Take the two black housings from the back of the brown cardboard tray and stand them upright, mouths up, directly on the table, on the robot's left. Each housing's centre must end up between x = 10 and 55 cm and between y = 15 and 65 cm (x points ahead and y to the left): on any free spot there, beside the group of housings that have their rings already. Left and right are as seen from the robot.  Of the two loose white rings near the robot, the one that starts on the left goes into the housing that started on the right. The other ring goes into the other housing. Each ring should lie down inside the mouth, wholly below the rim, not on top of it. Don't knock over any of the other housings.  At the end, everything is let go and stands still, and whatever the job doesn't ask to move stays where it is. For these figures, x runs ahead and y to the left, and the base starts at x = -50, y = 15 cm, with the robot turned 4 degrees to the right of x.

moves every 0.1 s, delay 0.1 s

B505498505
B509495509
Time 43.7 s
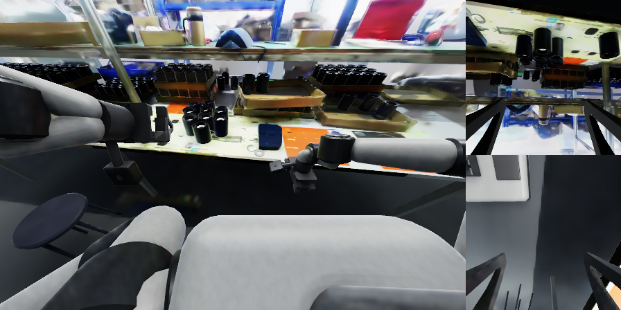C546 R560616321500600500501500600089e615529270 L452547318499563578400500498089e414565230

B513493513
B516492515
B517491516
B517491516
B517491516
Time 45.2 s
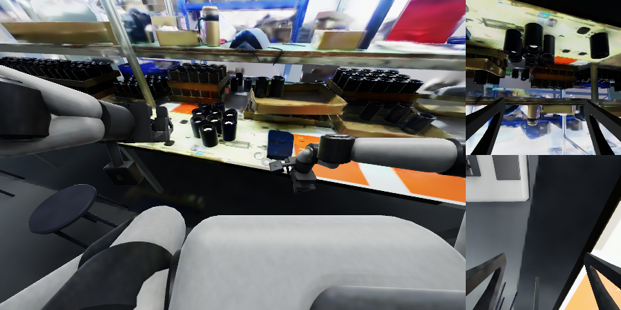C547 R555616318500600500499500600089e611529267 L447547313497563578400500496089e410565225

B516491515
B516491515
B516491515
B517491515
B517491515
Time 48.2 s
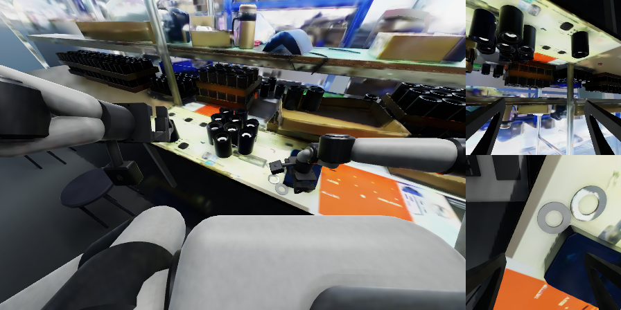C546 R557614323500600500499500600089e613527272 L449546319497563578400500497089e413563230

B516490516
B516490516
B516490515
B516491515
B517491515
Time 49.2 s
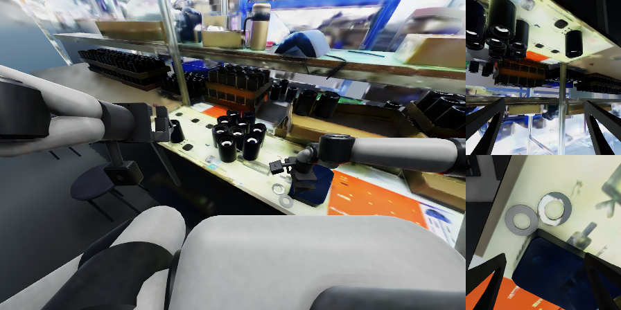C546 R558613317500600500500500600089e614526265 L450544312498563578400500497089e413562225

B517491515
B517491515
B516491515
B512493511
B507495506
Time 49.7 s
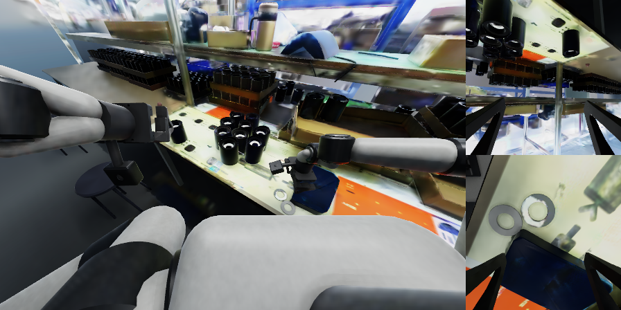C547 R560615315500600500500500600089e616528262 L452546312498563578400500498089e415564224

hold
hold
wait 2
R507493505502496497500
R515486509505491493500
R521479513507487490500
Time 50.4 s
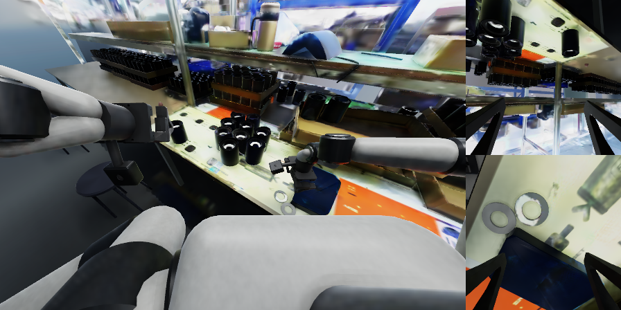C547 R562613316504600503494497600089e615525260 L453546311499563578400500498089e414564224

R525477514507487489500
R525476515507487489500e494470484
R527476514507488488500e493471483
R526474518509487488500
R524471521510486489500
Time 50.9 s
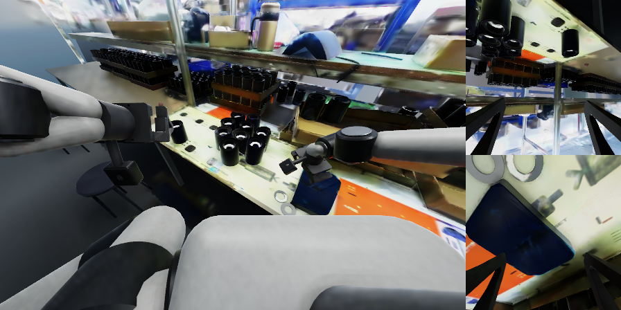C547 R572602323520596520468488594089e614514252 L453546311499563578400500498089e414564224

R528476514507488488500
R529478512507488488500
R527477514507488489500
R527477514507488489500
R527477514508487489500e495488479
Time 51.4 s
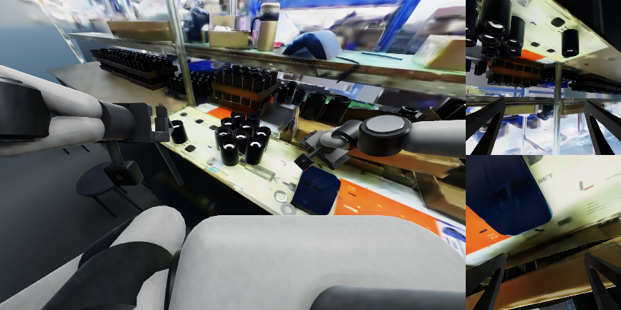C547 R585590330532587536444486582089e613508243 L453546311499563578400500498089e414564224

R526477515508487489500e494489479
R525473517509487489500
R523470520510486489500
R525474517509486489500
R527475517508487489500
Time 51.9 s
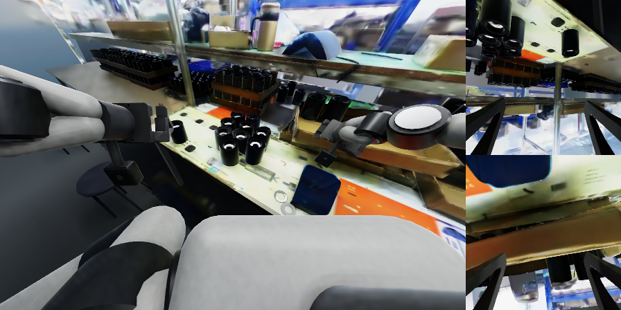C547 R597579338536574556423490563089e611504235 L453546311499563578400500498089e414564224

R526477520508488490500
R525478522507489491500
R523480525506490492500
R521482526506490493500
R520488527505492494500
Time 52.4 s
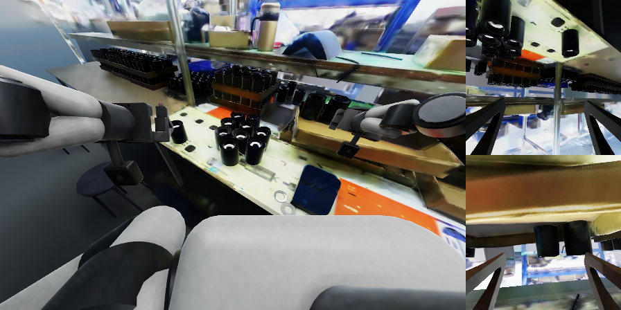C547 R610569348536561571412497548089e611504234 L453546311499563578400500498089e414564224

R516491529504493495500
R513496530502494497500
R512498531501495498500
R511500533501496498500
R509503531
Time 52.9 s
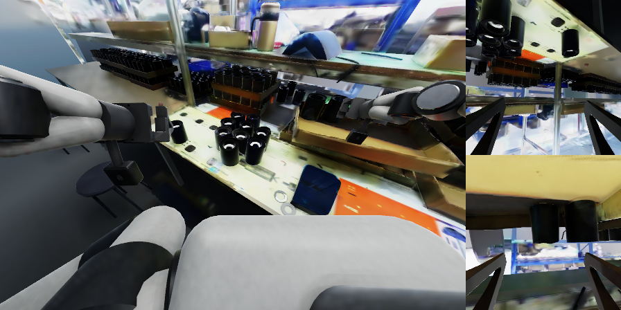C547 R620565363534555576409500541089e611505242 L453546311499563578400500498089e414564224

R504504520
R502504516
R503503517
R505502518
R501503515
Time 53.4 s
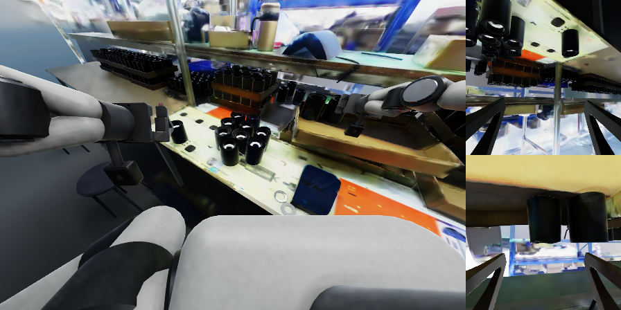C546 R621565380533555577408501539089e611506259 L451546316498563578400500497089e414564228

R499502509
R499501507
R501500508
R501500509
R500502507
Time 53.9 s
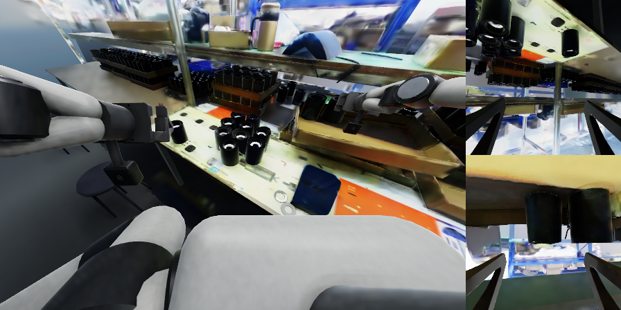C546 R622566383533555577408501539089e610508263 L451546316498563578400500497089e414564228

R499502507
R500501507
R500500507
R499500505
R498501503
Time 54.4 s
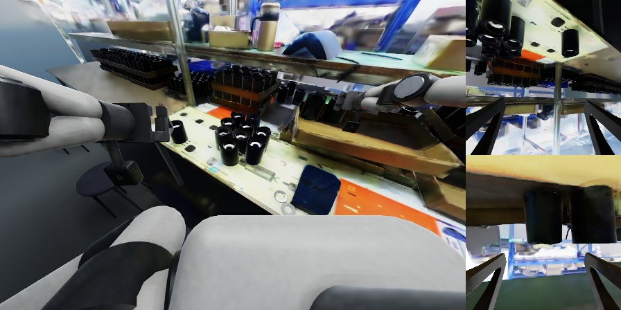C546 R623566386532555577408501538089e610509265 L451546316498563578400500497089e414564228

R498501501
R498500501
R498500501
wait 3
R504503510
R508506520502500499500
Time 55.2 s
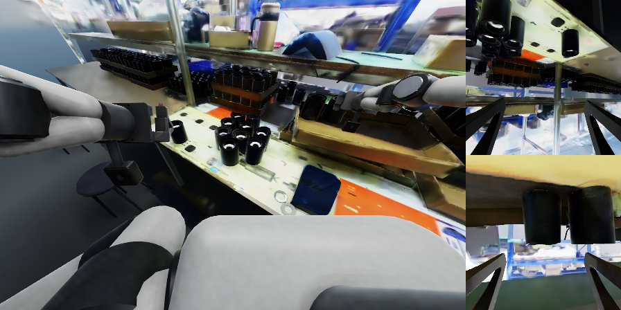C546 R623566387532555577407501538089e609510268 L451546316498563578400500497089e414564228

R510510527503500499500
R509515528503499499500
R510514530504500499500
R510513530504500499500
R504509519
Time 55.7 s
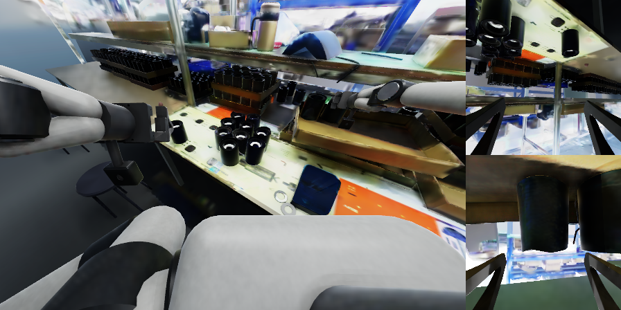C546 R630571402533550580407501538089e606517279 L451546316498563578400500497089e414564228

R502508515
R505505517502500499500
R506505516
R502509513
R502506511
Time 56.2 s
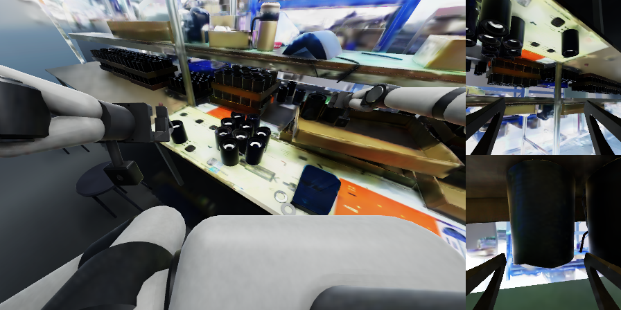C546 R632573409534547581407501538089e602523287 L451546316498563578400500497089e414564228

R502503510
R501503507
R501504505
R501504505
R500502505
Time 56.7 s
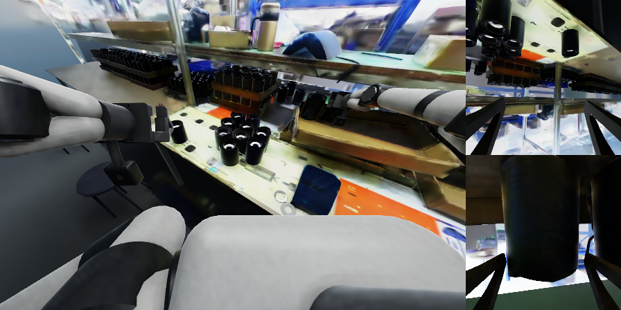C546 R634574413534547581407501538089e599526292 L451546316498563578400500497089e414564228

R499502506
R499503506
R499503504
R498503501
R498503500
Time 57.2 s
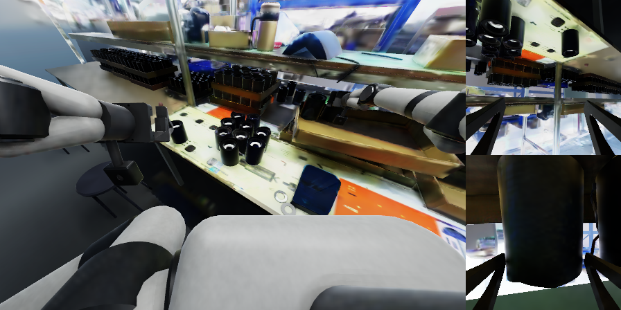C546 R635574415534547582407501538090e596527294 L451546316498563578400500497089e414564228

R498503500500499500460
R498503500500499500460
R498503500500500500460
R499503500500500500460
R501502499500500500460
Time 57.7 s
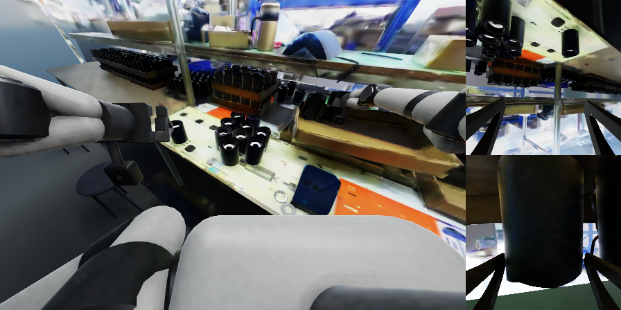C546 R635574415534547582407501538089e596527295 L451546316498563578400500497089e414564228

R501502499
R501502499
hold
hold
R497495493
R494489487
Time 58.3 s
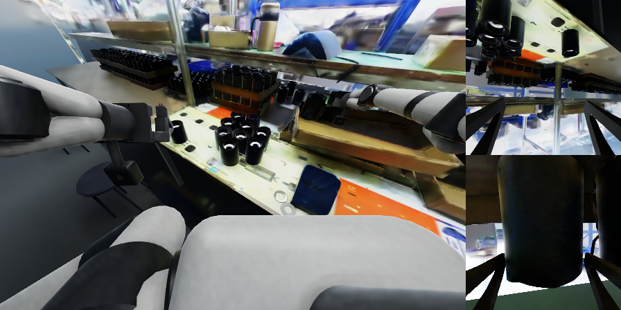C546 R634574414532546583407500537089e598526292 L451546316498563578400500497089e414564228

R490485478
R492480471
R491480469
R497477468502502499490
R497474468503503499490
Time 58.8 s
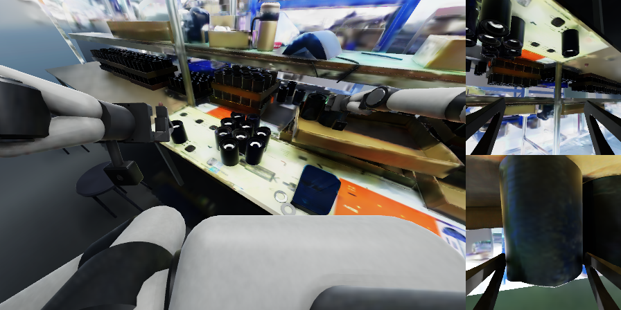C546 R625574400530550581406500534089e606517278 L451546316498563578400500497089e414564228

R496471471503503499490
R494469472503502498490
R494469471503502498490
R494471472503502499490
R494470472503502499490
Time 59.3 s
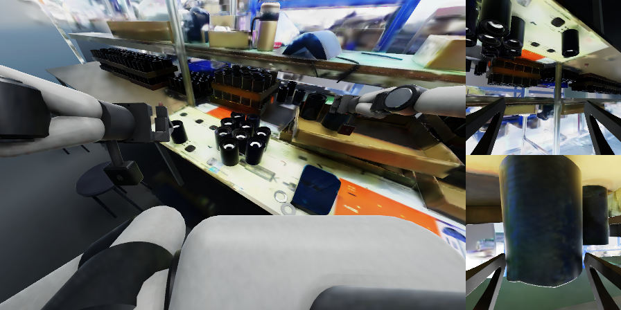C546 R619567384531550581406500535089e610509263 L451546316498563578400500497089e414564228

R492470472503501499490
R492470473503501499490
R488473475503500499490
R482477477502499499490
R479480479502498499490
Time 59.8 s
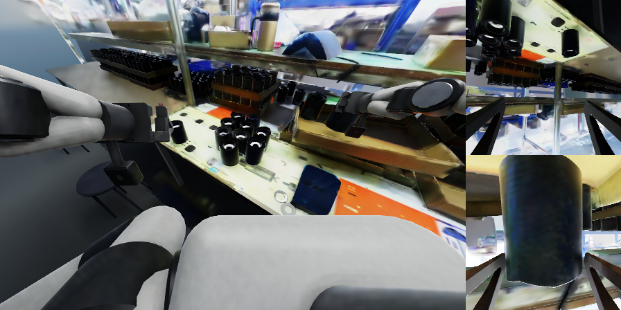C546 R612559370529549582406500533089e611504249 L451546316498563578400500497089e414564228

R475483485502496499490
R471486488502495498490
R469488490502494498490
R468489491502494498490
R469488493503494498490
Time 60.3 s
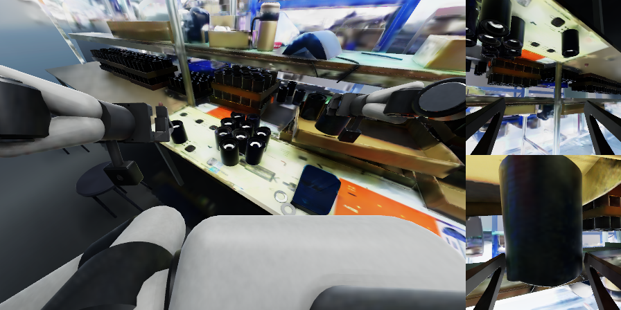C546 R596557363520549585403499523089e610502242 L451546316498563578400500497089e414564228

R469490493503494499490
R469491492502494499490
R469489493503494499490
R469488494503494498490
R468490493503494498490
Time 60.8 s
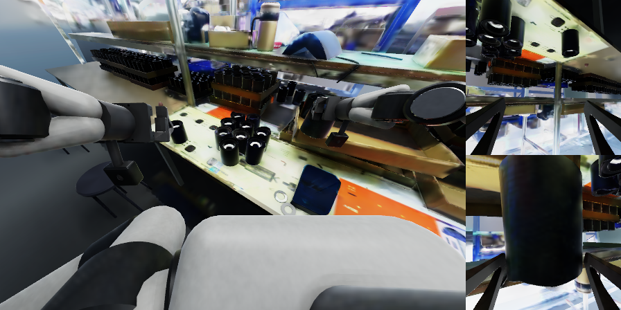C546 R578557358509549587401499510089e610502240 L451546316498563578400500497089e414564228

R466491493502494498490
R466491493502494499490
R466491494503493499490
R464493493503493499490
R465494494502493499490
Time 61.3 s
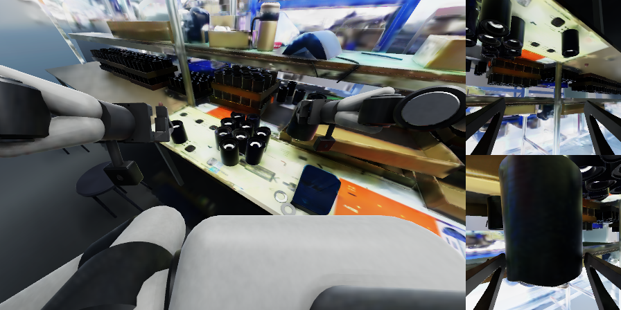C546 R562557353499549587400499499089e610501241 L451546316498563578400500497089e414564228

R465497494502493499490
R466500494503494499490
R466503493502494499490
R466505493502493499490e493494516
R467508494502493499490e491493518
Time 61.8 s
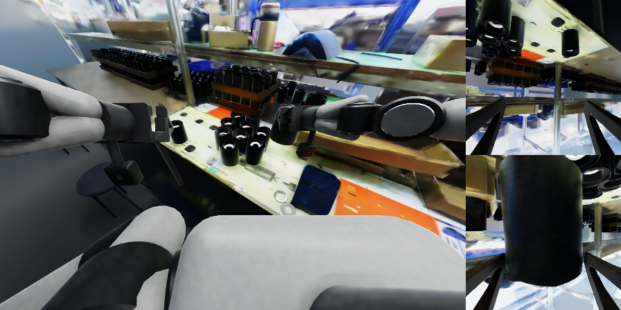C546 R545561348488549586401498487089e609501247 L451546316497563578400500497089e414564228

R466507494502493498490
R468500499505494499490
R469507496503494499490
R468512493501494499490
R466512492501493499490
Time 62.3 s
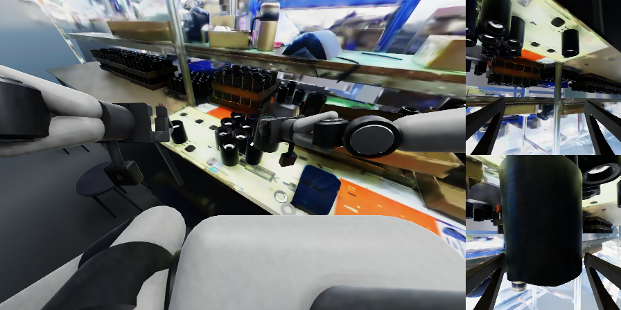C546 R530567345479548585403500476089e605501258 L451546316498563578400500497089e414564228

R465510493502493500490e485497527
R466511493502494500490e482497528
R468510494502494498490
R468506497503494499490
R469512497503494500490
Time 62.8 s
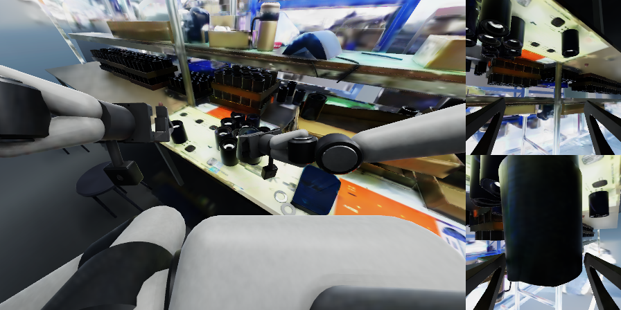C546 R513575339469549581407499464089e598503273 L451546316498563578400500497089e414564228

R470516498502494500490
R475521499502496499490
R478524500502497499490e480515530
R483529502e481519528
R486529505
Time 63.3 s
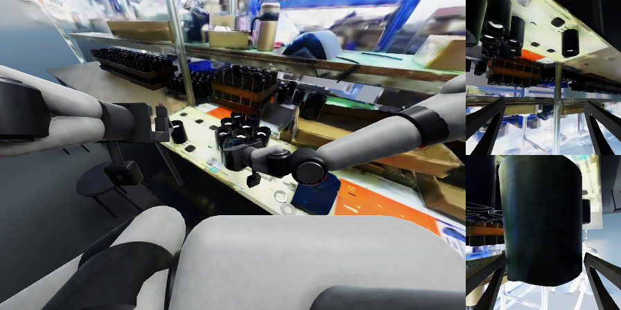C546 R501587338463548579409500458089e591511287 L451546316498563578400500497089e414564228

R490530506
R492530506
R495518505
R496513505
R497512506e499517506
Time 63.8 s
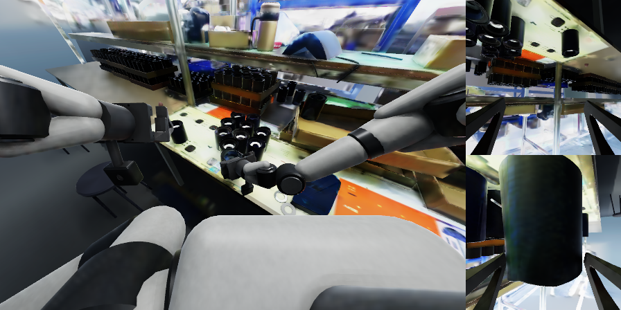C546 R498601339462548579410500457089e586522295 L451546316498563578400500497089e414564228

R498514507e500519505
R498506505
R498502506
R498501507
R499503507
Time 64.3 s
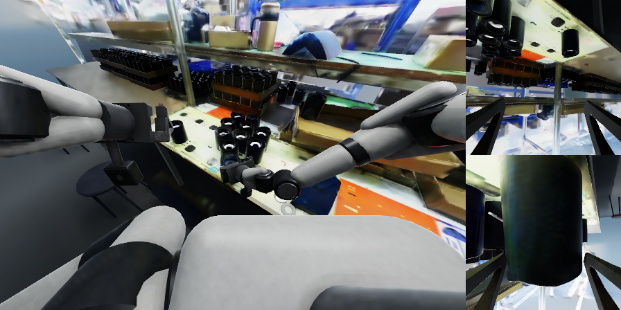C546 R498608339463549579410500457089e586528297 L451546316498563578400500497089e414564228

R499502505
R499501505
R500498505e504506499
R500499505e505507499
R500502504
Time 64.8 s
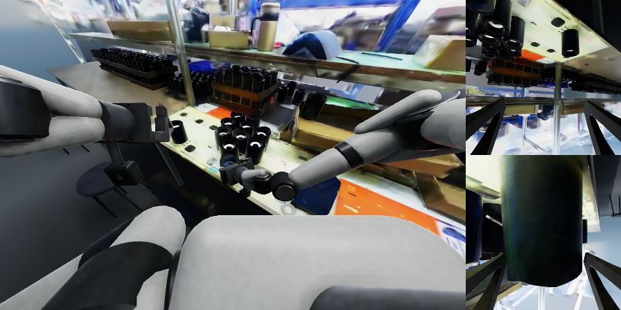C546 R496610340462547579410499457089e585531298 L451546316498563578400500497089e414564228

R501504503
R502503503
R503502504
R504502504
R504502504
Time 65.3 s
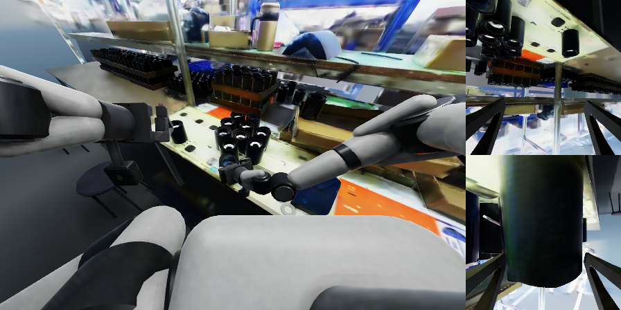C546 R496610340461546580410499457089e586532298 L451546316498563578400500497089e414564228

R504502504
R504502504
R504502504
R504502504
R504502504
R504502504
R504502504
R505502504
R504502504
R504502504
R504502504500500499514
R504502504
R504502504
R503502504
R502500503
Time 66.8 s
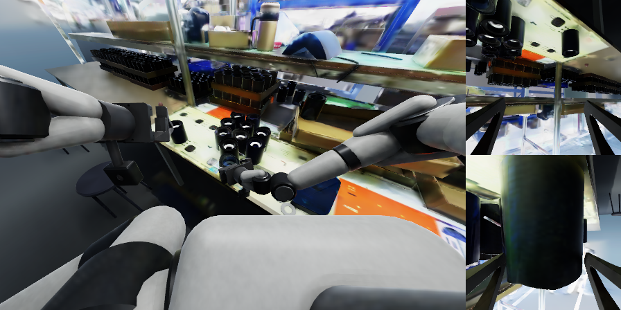C546 R496611340462547579410499457090e586532298 L451546316497563578400500497089e414564228

R503497499
R505496495
R510494484
R513490478500500499500
R521490480496501497500
